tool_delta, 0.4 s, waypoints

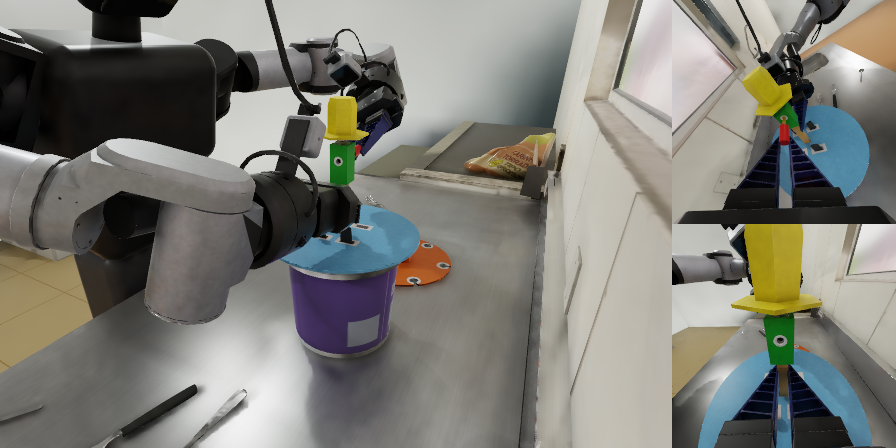R 9 197 532, 40 14 90, 91 0 -41, 14. L 34 145 584, -26 27 -93, -78 51 36, 14. Camera 424, 0 41 91, 100 0 0

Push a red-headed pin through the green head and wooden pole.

R500500500500499500486 L503500507498500500486
